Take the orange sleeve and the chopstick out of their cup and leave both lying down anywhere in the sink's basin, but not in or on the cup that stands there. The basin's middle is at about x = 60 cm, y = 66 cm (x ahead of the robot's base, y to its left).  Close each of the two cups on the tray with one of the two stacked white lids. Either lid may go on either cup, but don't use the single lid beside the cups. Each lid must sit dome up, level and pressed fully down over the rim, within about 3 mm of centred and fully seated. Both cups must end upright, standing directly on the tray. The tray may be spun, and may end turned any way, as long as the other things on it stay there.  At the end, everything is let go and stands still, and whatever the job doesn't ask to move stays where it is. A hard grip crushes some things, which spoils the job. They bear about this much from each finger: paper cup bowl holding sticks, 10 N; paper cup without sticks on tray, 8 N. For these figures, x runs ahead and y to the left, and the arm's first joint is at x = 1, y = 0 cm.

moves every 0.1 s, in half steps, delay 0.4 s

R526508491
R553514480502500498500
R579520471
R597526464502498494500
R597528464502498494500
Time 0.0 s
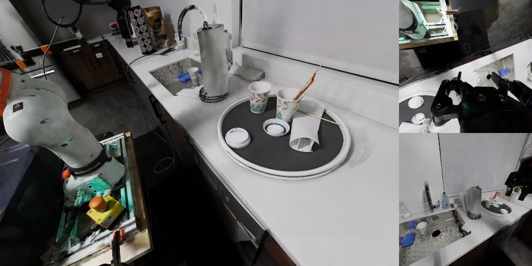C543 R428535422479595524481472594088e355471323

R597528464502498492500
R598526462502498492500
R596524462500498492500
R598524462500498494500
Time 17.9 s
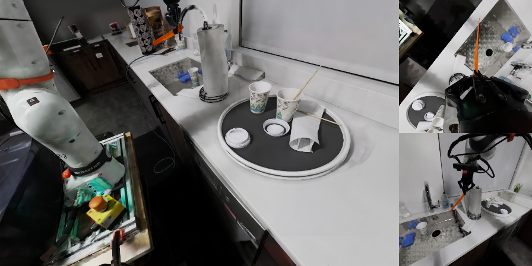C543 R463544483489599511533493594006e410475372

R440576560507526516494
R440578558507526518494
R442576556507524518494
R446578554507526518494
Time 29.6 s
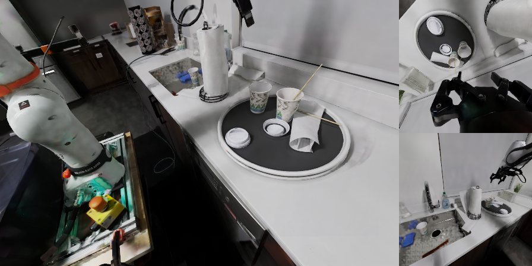C543 R534532402540591510499489599088e401465343

R578542453493484486500
R580540453495484486500
R584542457494484488500
R586544459492486488500
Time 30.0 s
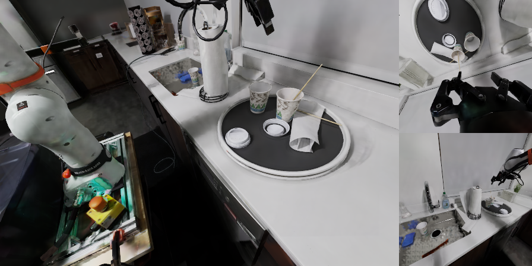C543 R548538393547588510492493599088e407467346

R585544463493486486500
R565532476492490490500
R557534486494492492500
R550532494496492494500
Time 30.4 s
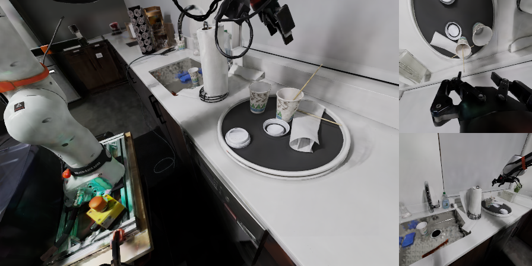C543 R557543387551585512486495599088e412469348

R546532498496492494500
R542532498496494496500
R538528497498494496500
R528520501498496496500
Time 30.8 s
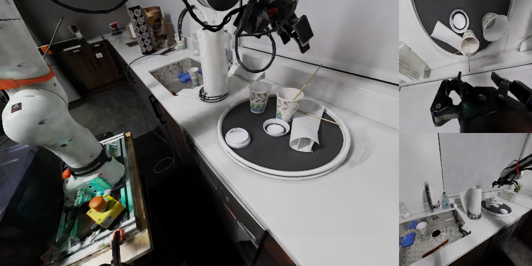C543 R567549381554583512482498598088e420472351

R524516503
R520514505
R518516507
R518518505
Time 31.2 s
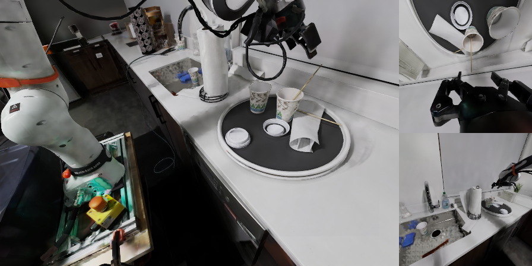C543 R572554380555582512480499598088e425475353

R518518505
R516516505
R514512505
R510506504
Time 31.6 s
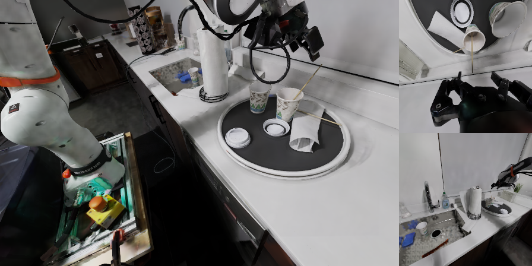C543 R575556380556582512480500598088e427476354

R508504504
R506502504
R504502502
R504502502
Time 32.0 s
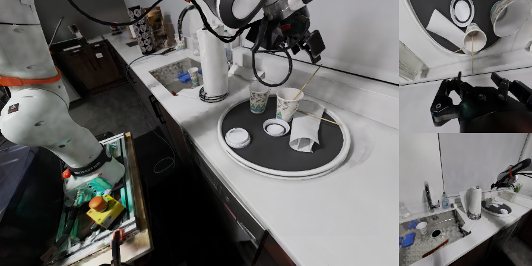C543 R576558380556582511480500598088e429478355

hold
hold
hold
hold
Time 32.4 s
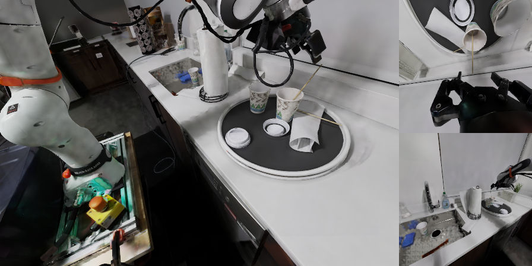C543 R577558381556582512480500598088e429478355

hold
hold
R512518500500498502496
R526536503
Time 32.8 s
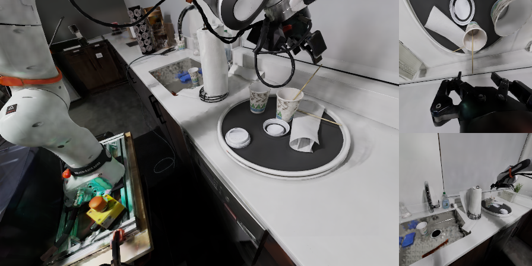C543 R577558381556582512479500598088e430478354

R542558506500496502485
R554572510500496502488
R560574512500498500471
R562572514500498498480
R552558514502500498472
R544544514502500498481
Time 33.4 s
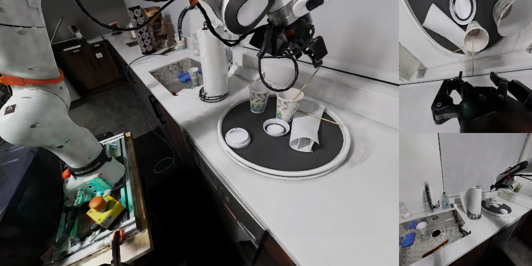C543 R579561381556582513478500597083e432480355

R530522509502500500460
R520506507502500500469
R510496506502500500470
R504494506502500500479
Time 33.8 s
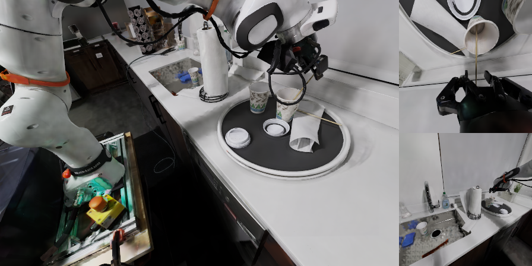C543 R586574382555582513477501597050e441488357

R500496506502500500489
R498498506
R498500504
R498500504
